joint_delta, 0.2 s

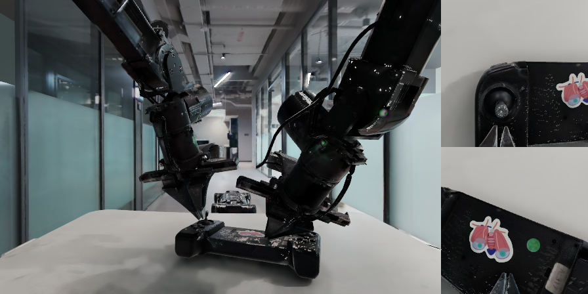R joints 27 116 56 15 -1 30, 409 -64 41, 56 34 -75, 10 -93 -35, 0. L joints -28 129 99 -38 5 -10, 446 48 64, 26 -26 -93, -33 -93 16, 5. Camera -23 7 182, 100 1 -2, 1 -100 0

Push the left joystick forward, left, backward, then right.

R500506486504500501500 L501514524490501502499
